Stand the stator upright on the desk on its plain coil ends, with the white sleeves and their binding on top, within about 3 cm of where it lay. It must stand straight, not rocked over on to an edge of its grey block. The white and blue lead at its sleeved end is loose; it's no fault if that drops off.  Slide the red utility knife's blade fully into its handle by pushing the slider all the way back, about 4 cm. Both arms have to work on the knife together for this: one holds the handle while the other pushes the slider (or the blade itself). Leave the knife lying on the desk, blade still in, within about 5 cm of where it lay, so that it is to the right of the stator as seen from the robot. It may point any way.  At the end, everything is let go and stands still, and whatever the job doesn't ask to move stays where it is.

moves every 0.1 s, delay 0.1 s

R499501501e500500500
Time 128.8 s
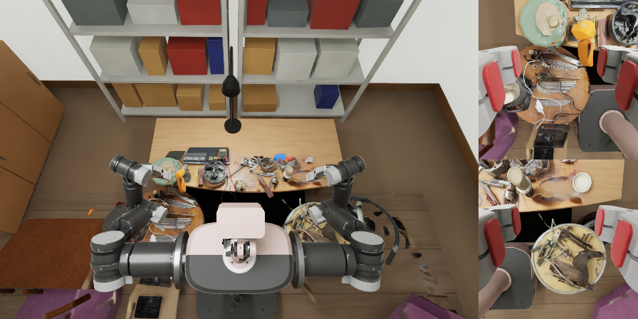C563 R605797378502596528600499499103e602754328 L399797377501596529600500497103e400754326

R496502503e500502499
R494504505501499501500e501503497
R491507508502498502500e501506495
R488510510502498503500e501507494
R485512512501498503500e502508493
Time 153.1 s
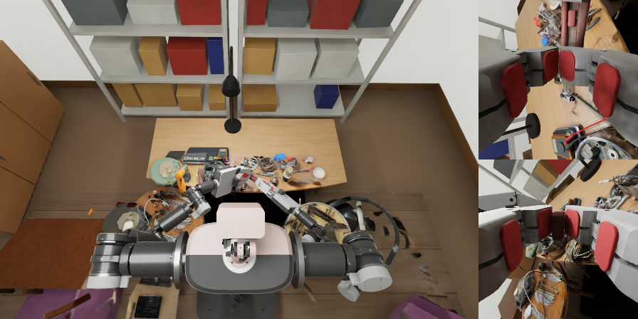C563 R530831388434525571555580523018e624776268 L516831398564559549476576439010e414774299

L511504497
L511501495501500501500
L510499494
L510497492
L509496492
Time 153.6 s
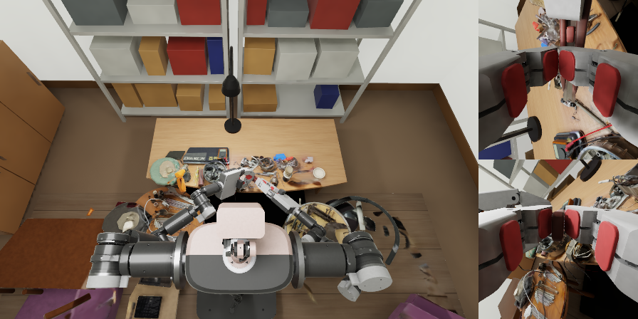C563 R530831388434525571555580523018e624776268 L521832395563559550475576441010e418774297

L506498493
L504498496
L501497498e495501503
L497496499e492501503
L492494498501500501540
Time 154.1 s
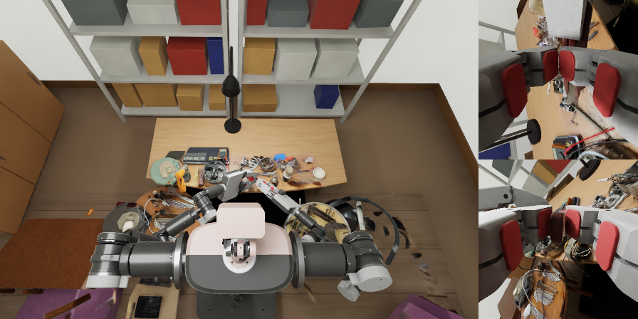C563 R530832388435525571556580523018e624776268 L524830393564559550475576440010e419775295

L490492497500500500540
L490492496500500500540
L489491497500500500540
L490491496500500500540
L491492497500500500522
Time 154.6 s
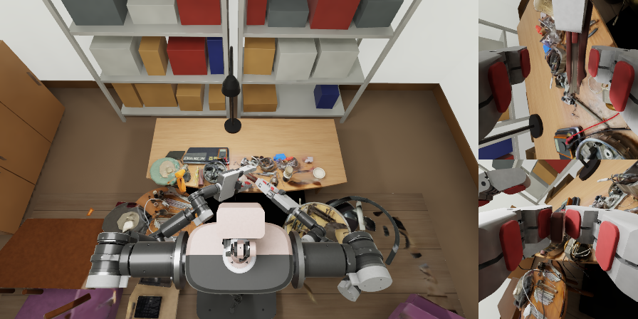C563 R530832388435525571556580523018e624776268 L518825392563559550476576440098e415776294

L492492495500500500507
L491492494
L491492493
L493494495e503502490
L497498498e506501492
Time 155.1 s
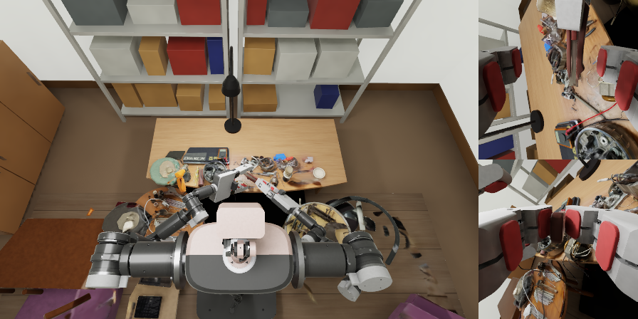C563 R530832388435525571556580523018e624776268 L514821388563559550475576441106e412777293

hold
hold
hold
R504503504498503502500e495501498
R516512512491512509500e480505489
R530524515483523517500e462507477
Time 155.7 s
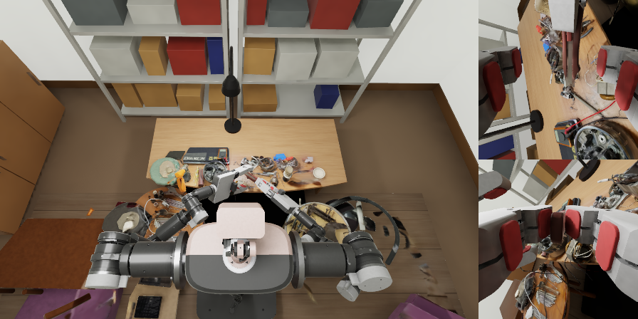C563 R532832391438525575552584515018e618777265 L513822388563560550475576440106e413778291

R536536507477529522500e450505470
R532541495476529525500e447500470
R523535488480525523500e454496477
R513524488487515515500e470496486
R504509494495506506500e490498495
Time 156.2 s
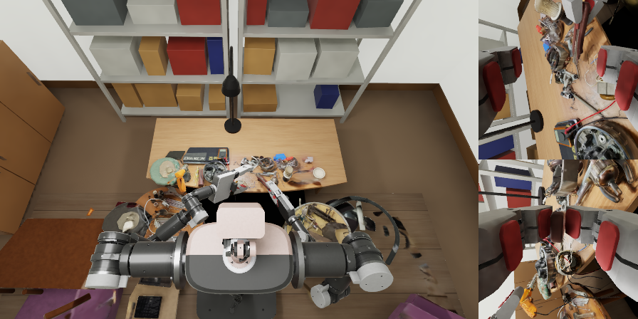C563 R546851388463537585513593465018e599778254 L513822388563560550475576440106e413778291

R501502499
hold
hold
hold
R500502500
R500505500
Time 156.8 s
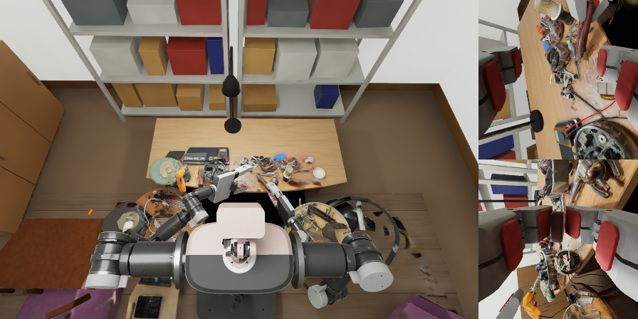C563 R547851389464537586513593465018e598777254 L513822388563560550475576440106e413778291

R500509499
R499513498
R499510499
R500510498e504502507
R502512498e505502508
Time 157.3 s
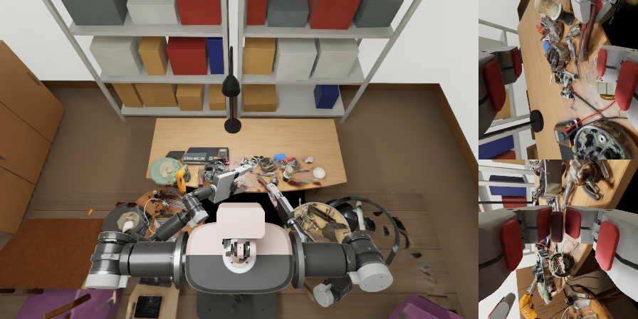C563 R548856388464537586511593464018e603779258 L513822388563560550475576440106e413778291

R501514496
R502513496
R501512496
R501511497
R501509497
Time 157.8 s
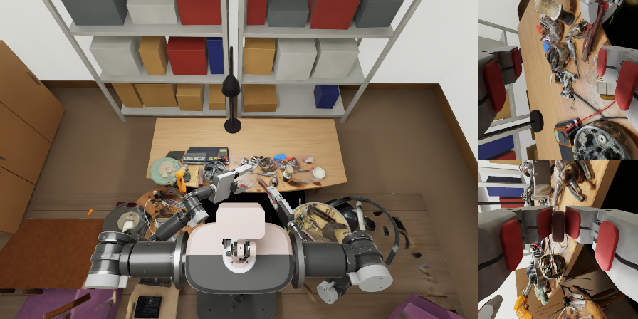C563 R548863387464537586512593464018e606779263 L513822388563560550475576440106e413778291

R501509498
R501509498
R501507498
R500507499
R500506499
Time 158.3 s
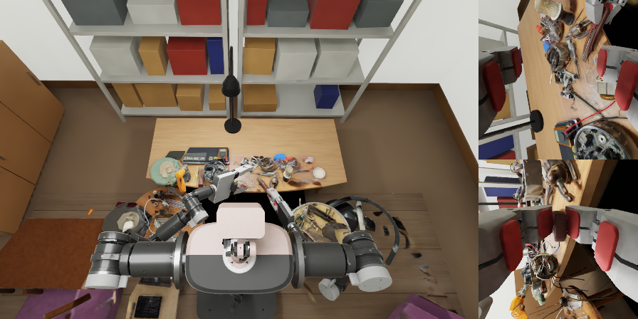C563 R549867386464538586512593464018e607780267 L513822388563560550475576440106e413778291

R500505499
R501504499
R500505499
R500505499
R500504500
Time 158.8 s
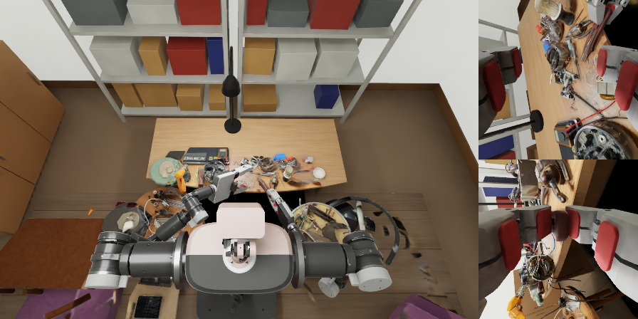C563 R550869385465537586512593465018e607780270 L513822388563560550475576440106e413778291

R500503500
R500503499
R500503499
R500503500
R500503500
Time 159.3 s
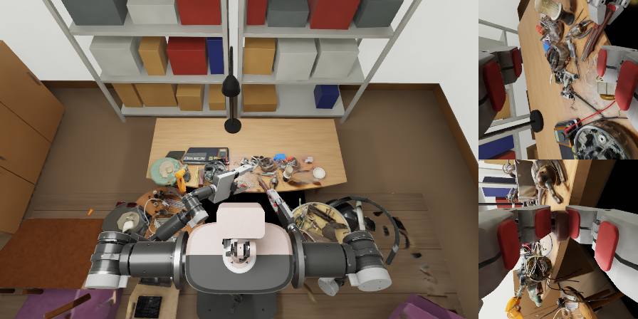C563 R550871385465537586512593465018e606781272 L513822388563560550475576440106e413778291

R500503500
R500503499
R500502499
R500502500
R500503500
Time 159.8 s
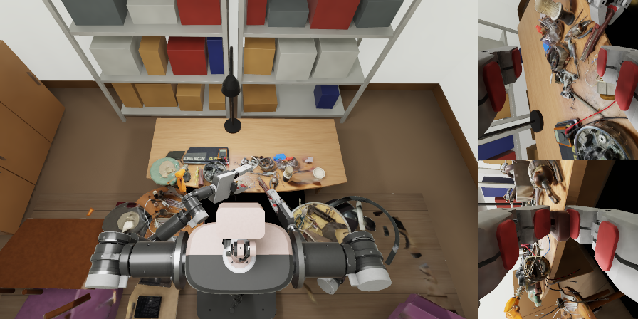C563 R550872385465537586512593465018e605781273 L513822388563560550475576440106e413778291

R500503500
R500503500
R500502500
hold
hold
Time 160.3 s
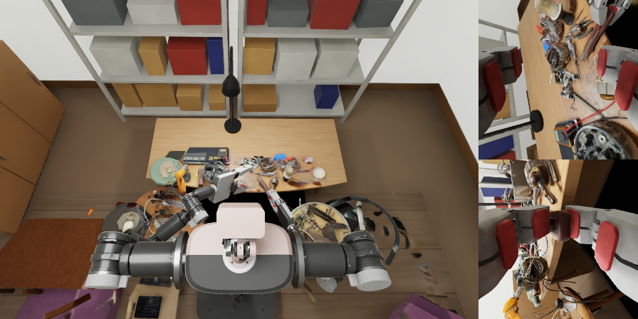C563 R550873385465537586512593465018e604781275 L513822388563560550475576440106e413778291

hold
hold
R500500500500500500535
R500500500500500500535
R500500499500500500511
hold
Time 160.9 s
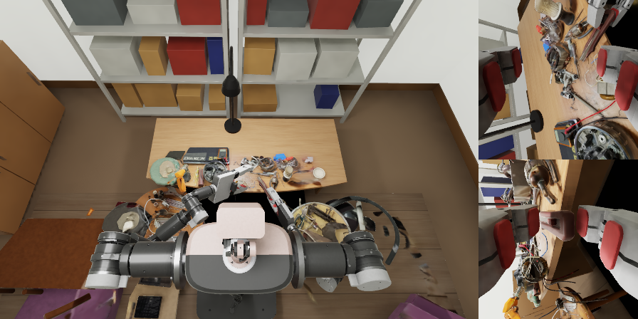C563 R550873385465537586512593465044e605781274 L513822388563560550475576440106e413778291

R502498496500500500523
R503497493500500500516
R504496490500500500525
R505495488500500500519
R506495487500500500507
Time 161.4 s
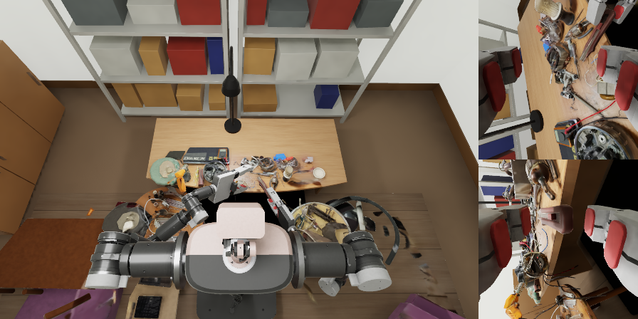C563 R551871381464538585512593464087e607780270 L513822388563560550475576440106e413778291

R505495487
R504493488500500500514
R505491490500500500511
R505490491
R504490490
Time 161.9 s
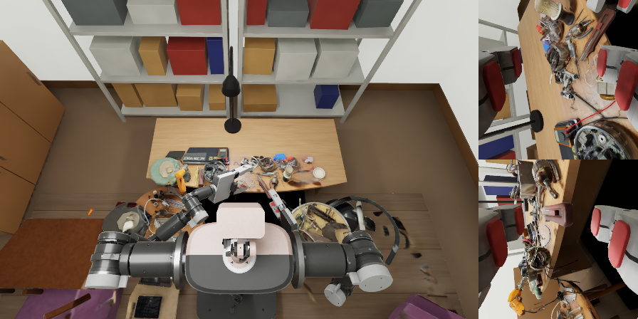C563 R553867375464537585512593465097e611779261 L513822388563560550475576440106e413778291

R503493493
R502492496500500500511
R501488498500500500510
R502486497
R502486497
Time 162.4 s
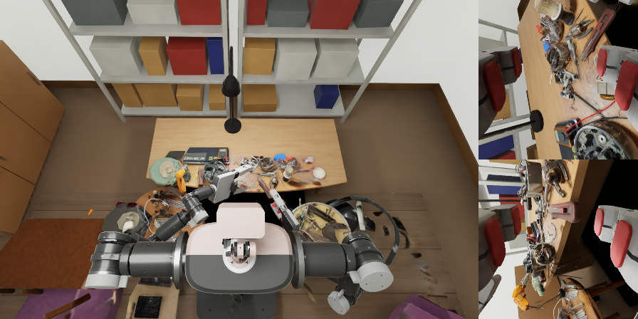C563 R553861373463537585512593465106e613776253 L513822388563560550475576440106e413778291

R502486497
R501486498
R502486498
R502486498
R502486498
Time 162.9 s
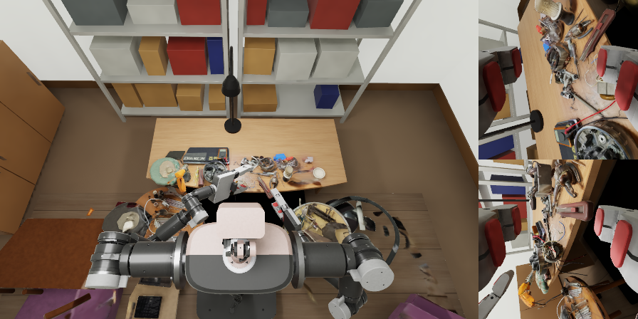C563 R554854372463537585513593465106e612774246 L513822388563560550475576440106e413778291

R502486498
R501489498
R501494499
hold
hold
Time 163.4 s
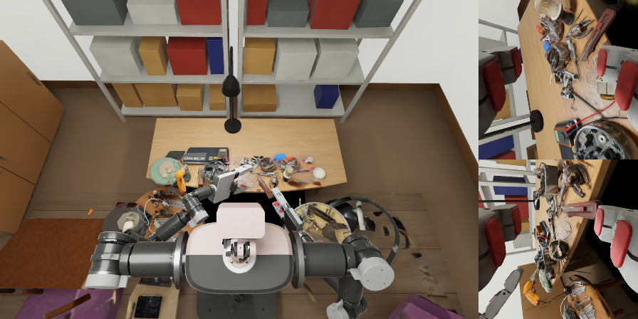C563 R554850371463538585512593464106e610772241 L513822388563560550475576440106e413777291

hold
L497500501499499500500e500500501
L489502505497496500500e499499503
L478504512494493500500e498498507
L467505517491489501500e497497511
L457503520489485500500e496496514
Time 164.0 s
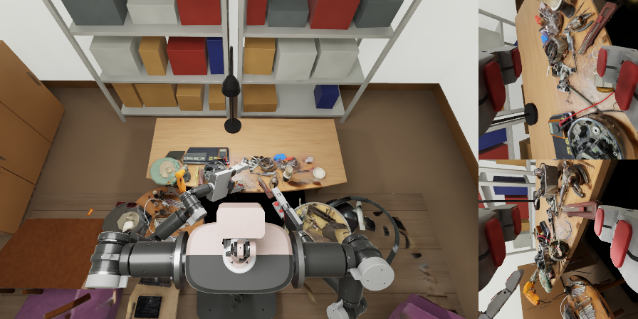C563 R554850371463538585512593464106e610772241 L505823392558564550482570431106e412777294

L448501521487482500500e494495515
L440500521486479499500e494493518
L435496519485476498500e493492519
L431493515484473498500e493491521
L428488512485471497500e493489522
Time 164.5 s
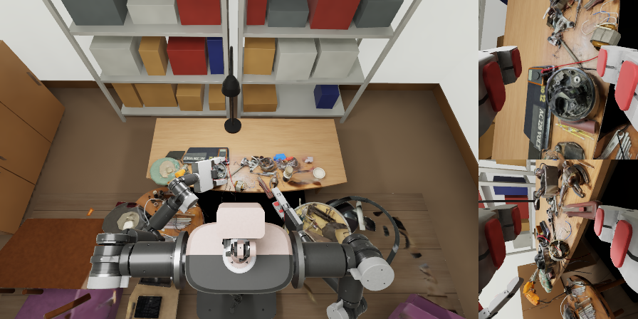C563 R554850371463537585512593464106e610772241 L472823401538578550517548414106e409773303

L428484507486470496500e492488521
L428482500486469495500e492487521
L430479494487469495500e492486521
L434477489488468494500e493485521
L439475484489468494500e493484520
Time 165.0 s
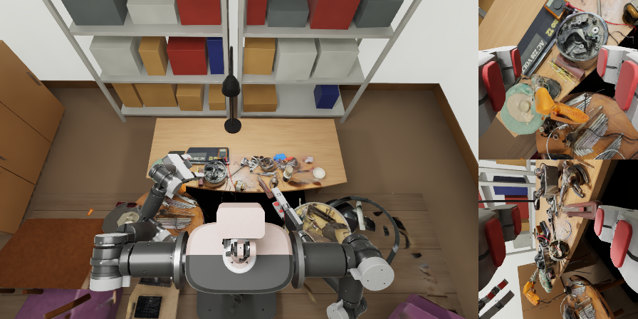C563 R554850371463537585512593464106e610772241 L434814399517588544568522430106e405766313

L444475480490470495500e493483519
L449476477491472495500e494484517
L455478476492473495500e494485515
L462480476494475495500e494486513
L467482476495478496500e495488511
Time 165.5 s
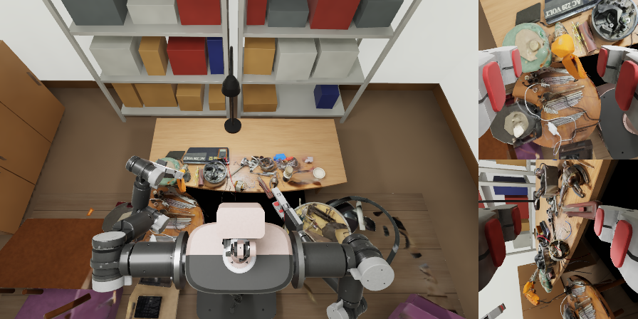C563 R554850371463537585512593464106e610772241 L408803385504594534596505473106e402759322

L473485478495482496500e496488510
L479488483497486497500e497490508
L486491488498489498500e498494505
L492495493499494499500e499496503
L497498498e499498501
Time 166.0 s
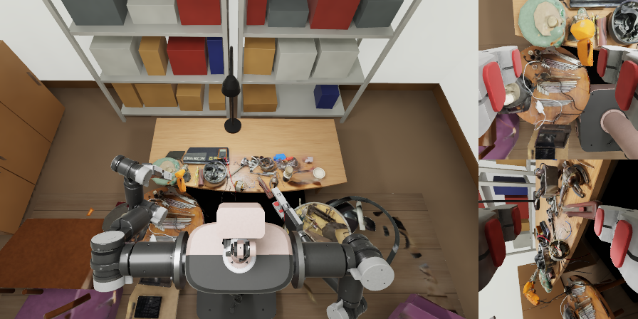C563 R554850371463537585512593464106e610772241 L399797377501596529600500497106e400755325

hold
hold
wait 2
R498500500e499500500
R493501502499499503500e498502503
R487501504497499505500e498504507
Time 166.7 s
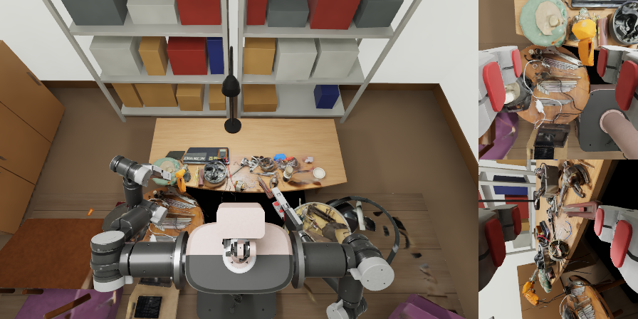C563 R553849372462537585510593464106e610772242 L398797377501596529600500497106e400754325

R481501507497498506500e498505510
R474500510496497510500e497507514
R469502510494496510500e497508517
R466501510493495510500e496508520
R464500511492495512500e496509523
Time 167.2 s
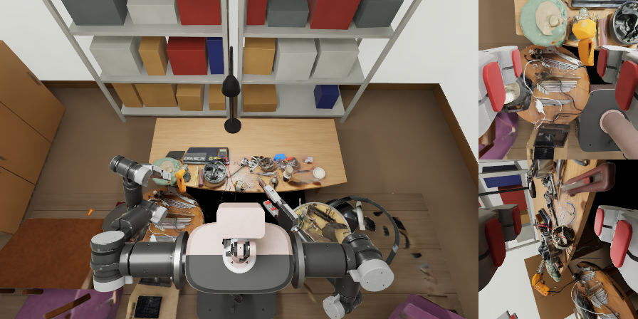C563 R539851375451539578499589455106e608776250 L398797377501596529600500497106e400754325

R462501511490495512500e495509526
R461501510488495512500e493508527
R462501509488495511500e495507530
R463501509487495510500e495506533
R465501508485495509500e494505534
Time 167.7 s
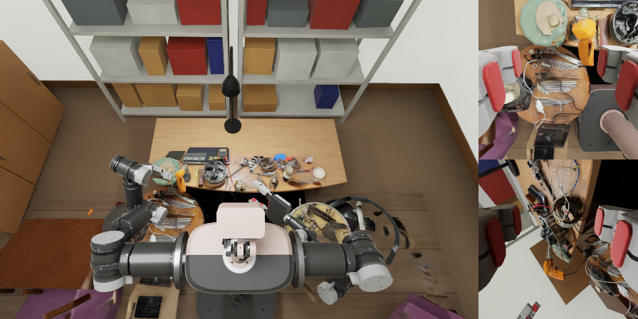C563 R519852380436543564485574435106e605779264 L398797377501596529600500497106e400754325

R470502507484496508500e494503535
R474502507483497506500e494501535
R478502506483498504500e494499536
R483502507483499503500e494497535
R488503506483500501500e494495535
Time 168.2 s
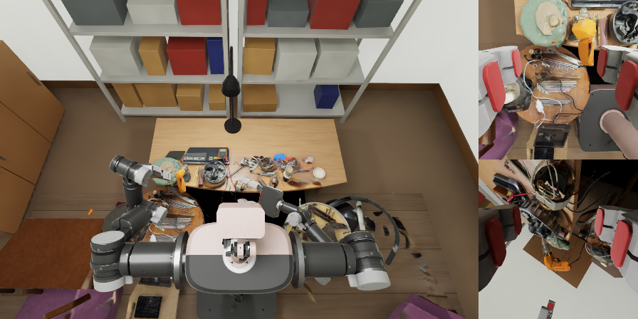C563 R506855382428554544482547414106e602780282 L398797377501596529600500497106e400754325

R494501507483501499500e494493534
R499501507484502498500e494492533
R502500508485504497500e495491531
R506500507486504496500e495490528
R509499508488505495500e495489527
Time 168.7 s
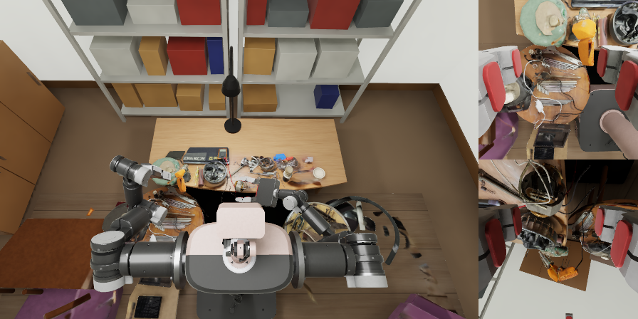C563 R506856384433568529479520404106e599776299 L398797377501596529600500497106e400754325

R511498509489506495500e495489524
R512498508490505495500e495489522
R512496508491505495500e496489520
R511496507493505496500e497491516
R510497506495505497500e498493511
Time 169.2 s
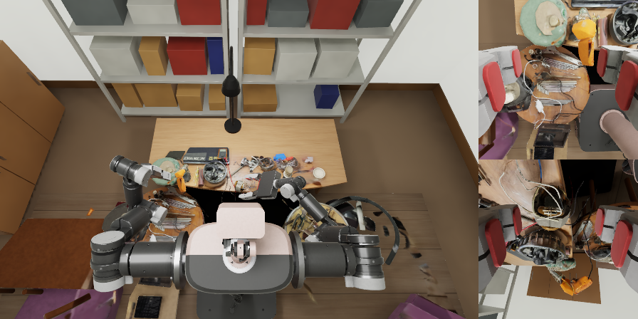C563 R512855388442578522469504405106e597771309 L398797377501596529600500497106e400754325

R507498504496503497500e499495508
R504498503e499497505
R501499502e500500501
hold
hold
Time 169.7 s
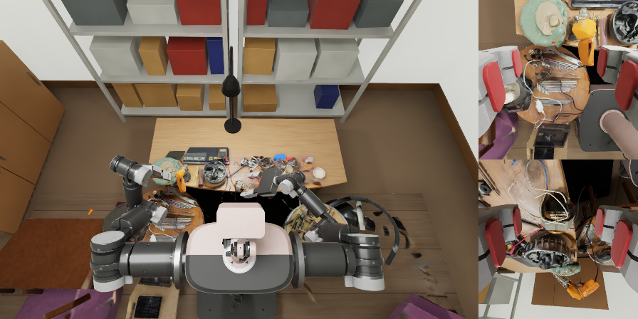C563 R514855389445581521467502406106e595768313 L398797377501596529600500497106e400754325

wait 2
R496505502500501500500e496500499
R488517506500503500500e487497503
R482524507500503500500e481494506
R485520504e484494505
R493508501e493497503
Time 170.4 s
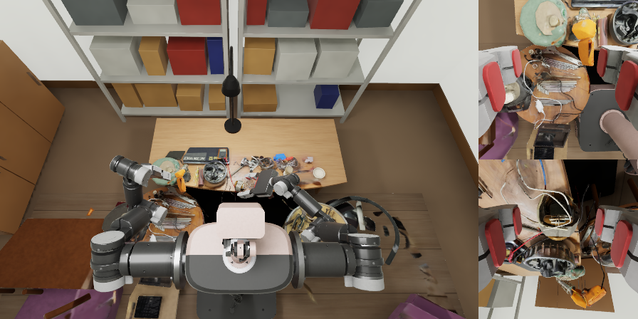C563 R509863391446581522464502407106e591767314 L398797377501596529600500497106e400754325

R499502500
hold
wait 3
R498502500500501500486
R497503501500501500486
R497504501
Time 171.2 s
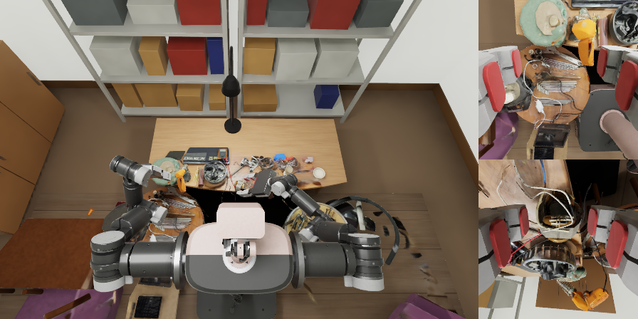C563 R508864392446581523463502407091e589766315 L398797377501596529600500497106e400754325

R498504501
R498503501
R498503500
R498502501
R498502501
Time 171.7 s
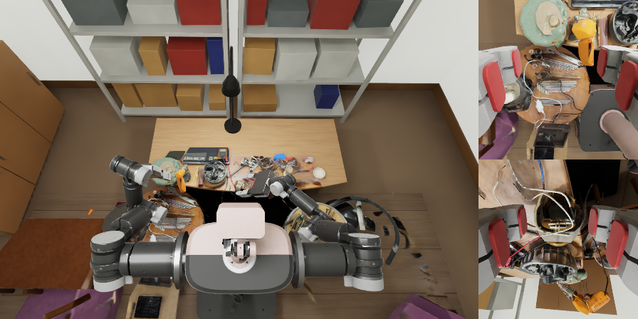C563 R507865393446581523463502407090e588765316 L398797377501596529600500497106e400754325

R498502501
R499502500
R499502500
R498502500e504497505
Re505497505
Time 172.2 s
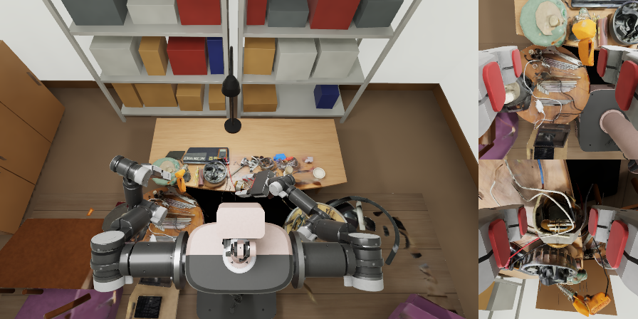C563 R505866393446581523463502407090e587764317 L398797377501596529600500497106e400754325

R501502501
R500502501
R499502501
R498502500
R498502500
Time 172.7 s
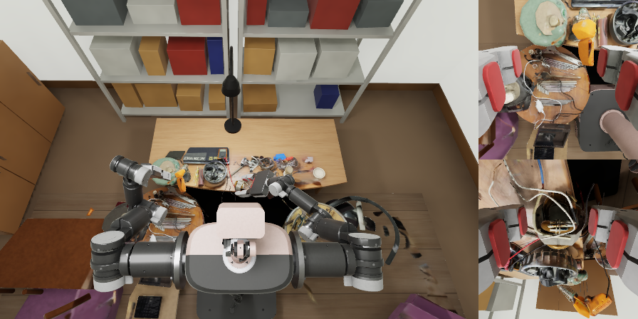C563 R506867393446581523463502407090e588763318 L398797377501596529600500497106e400754325

R499502501
hold
R500500500500500500460
R500500499500500500460
R500500500500500500483
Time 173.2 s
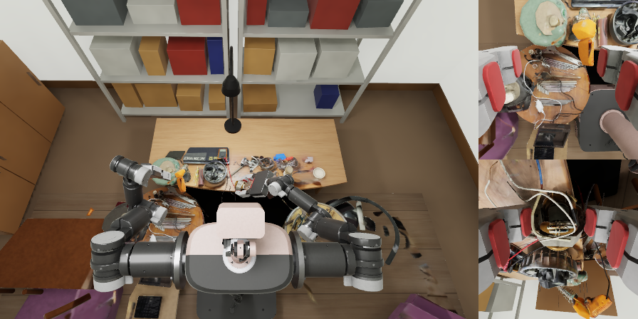C563 R506869392446581522463501407051e587763319 L398797377501596529600500497106e400754325

hold
hold
hold
hold
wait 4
R500495500
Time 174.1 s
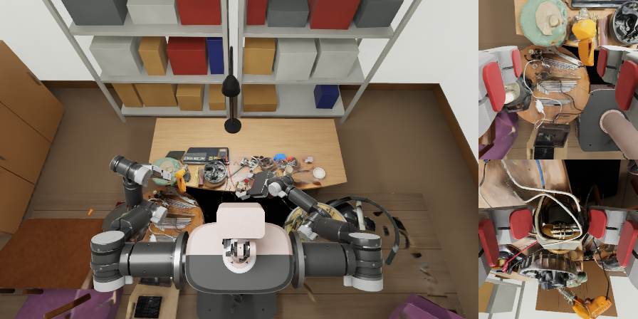C563 R506869393447581523463502407050e587763319 L398797377501596529600500497106e400754325

R500490500
R499487501
R499487500
R500486500
R500486500
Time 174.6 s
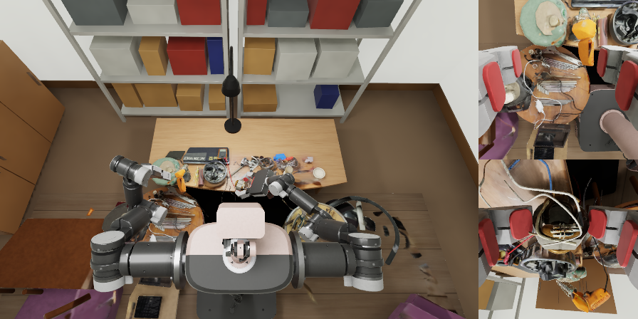C563 R505862392446581522463501407050e589764317 L398797377501596529600500497106e400754325

R500488501
R500488500
R500487500
R500486501
R500486501
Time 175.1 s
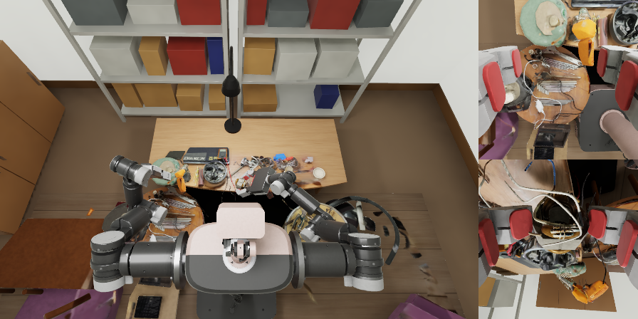C563 R506855392446581522463501407050e590765316 L398797377501596529600500497106e400754325

R500488500
R500489500
R500488501
R499493500
R499498500
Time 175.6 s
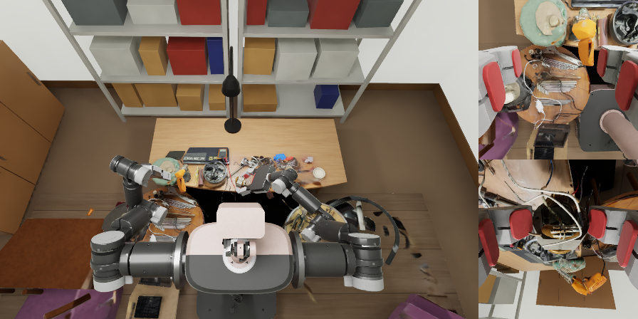C563 R506850393446581523463502407050e591765316 L398797377501596529600500497106e400754325

hold
hold
hold
R501500501e500500500
R502501502502498499500e501500500
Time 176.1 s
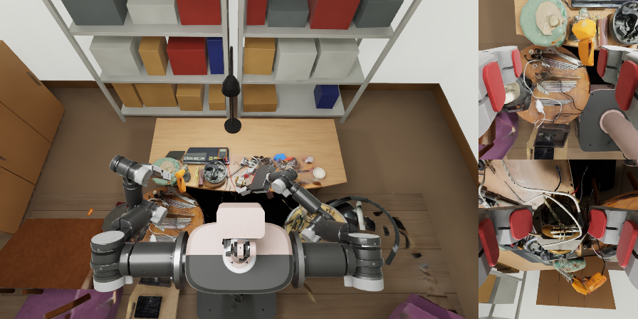C563 R506850392446581522463501407050e591766316 L398797377501596529600500497106e400754325

R503502503505495498500e501501499
R505504504507493496500e501502498
R506505505509491495500e501502498
R507506505510489494500e502503497
R508506506512488493500e502503496
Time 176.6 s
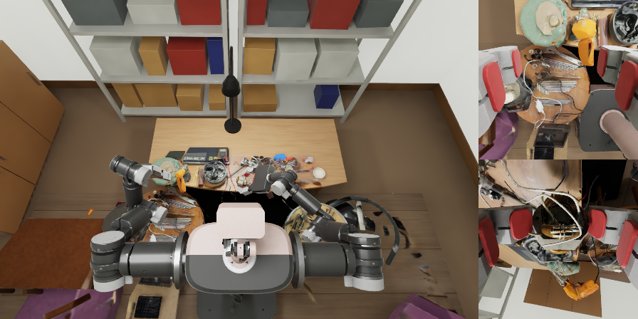C563 R508852395449582526478517404050e592767315 L398797377501596529600500497106e400754325

R508506507514486492500e503504495
R508506507514484491500e503504496
R509506507515482490500e502503496
R509505508517481489500e503505494
R508505508518480488500e504505493
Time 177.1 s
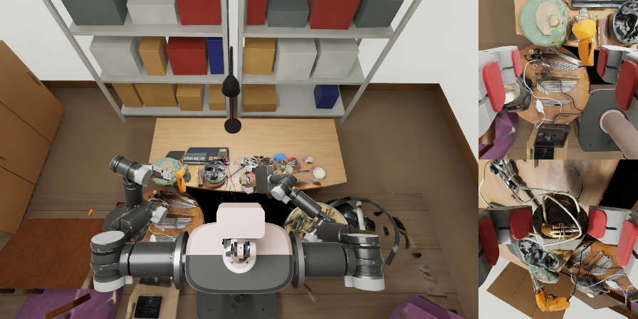C563 R512854400453581535513545412050e594769313 L398797377501596529600500497106e400754325

R506505507518478487500e503504494
R506504506518478487500e503504494
R505503505518477486500e504505493
R503502504518477486500e504505493
R502501503519476486500e504505492
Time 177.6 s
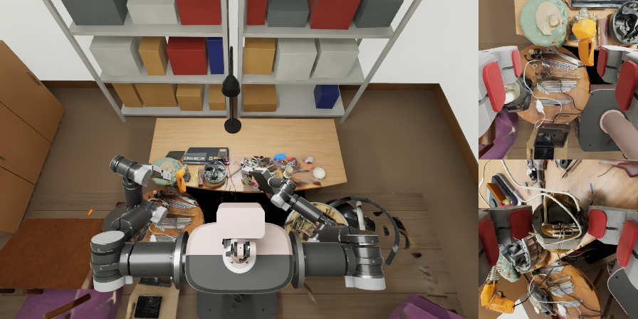C563 R514856403456579543558562447050e595771309 L398797377501596529600500497106e400754325

R501501502519476485500e505505491
R499500501518476485500e504505492
R497499499518476485500e504504492
R496498499518477485500e505505492
R495498497518478485500e504504492
